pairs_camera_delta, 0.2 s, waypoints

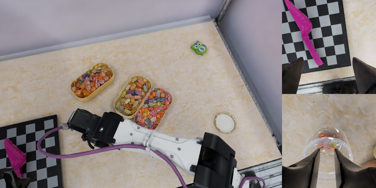R -125 162 669, -32 24 92, 35 -87 35, 24. L -357 237 486, -5 -29 96, 100 -8 3, 85. Camera 740, 1 -37 -93

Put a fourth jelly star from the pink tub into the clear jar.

R: position x=+5 y=-15 z=-42 rotation rx=-0.2 ry=+0.8 rz=-0.3 | L: position x=+0 y=+0 z=+0 rotation rx=+0.0 ry=+0.1 rz=-0.1 grip=+1
